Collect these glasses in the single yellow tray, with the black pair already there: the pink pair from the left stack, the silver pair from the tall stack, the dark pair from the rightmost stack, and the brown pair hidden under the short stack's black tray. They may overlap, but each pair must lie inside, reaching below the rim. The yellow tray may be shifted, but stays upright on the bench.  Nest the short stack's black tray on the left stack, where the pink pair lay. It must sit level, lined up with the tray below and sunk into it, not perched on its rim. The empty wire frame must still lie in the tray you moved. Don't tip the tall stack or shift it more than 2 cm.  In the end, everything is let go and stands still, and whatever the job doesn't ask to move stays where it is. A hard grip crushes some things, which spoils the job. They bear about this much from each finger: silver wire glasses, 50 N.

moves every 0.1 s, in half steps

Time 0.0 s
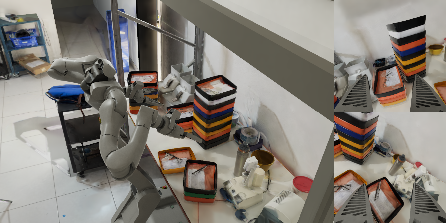C534 R531760567567567533567466434118e453722469 L485767682587538532523527406118e335704679

R503508503502502505500e504500501
R509534515508504516500e516504504
R522562526517508528500e527506509
R535586525520514536500e537504511
R544604514517518539500e545500512
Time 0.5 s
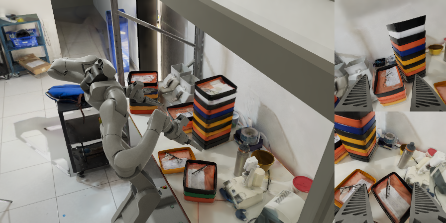C534 R534778571551578537567491426118e458722471 L485767682587538532523527406118e335704679

R550612499511522537500e545496512
R553606480508522529500e541492510
R550584473504520521500e530490506
R534554475499514513500e520494504
R521516491e512496503
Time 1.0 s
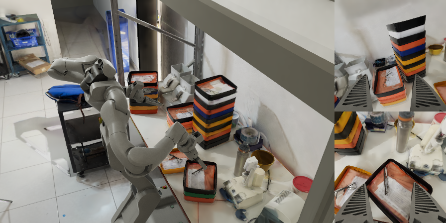C534 R542800567538586533555507417118e465721473 L485767682587538532523527406118e335704679

R510498502
hold
hold
hold
R506508507500500500460
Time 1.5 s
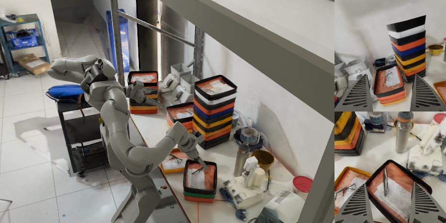C534 R543800567538586533555507417109e467721473 L485767682587538532523527406118e335704679

R510516513499498502460
R517516518498498499460
R521514517496498499468e536496512
R519514518496496499477e538496513
R534488518500498496495
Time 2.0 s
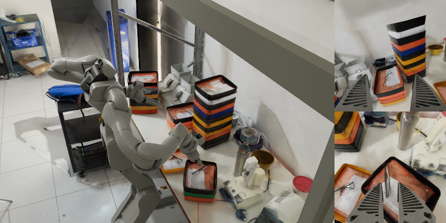C534 R544807571536588531557506418041e474719475 L485767682587538532523527406118e335704679

R530494516
R521508517498498499500e528518516
R532500522e519562527
R543490532500498494500
R528506526499498497500
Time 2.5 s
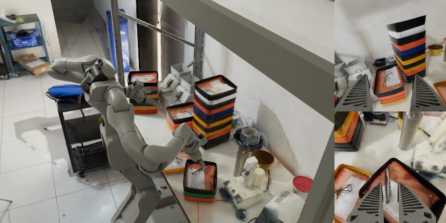C534 R547812574534589530557505418041e479726480 L485767682587538532523527406118e335704679

R524498521
R519504516499498497500e503548529
R511518511e500552532
R507522516499498502500
R506522511
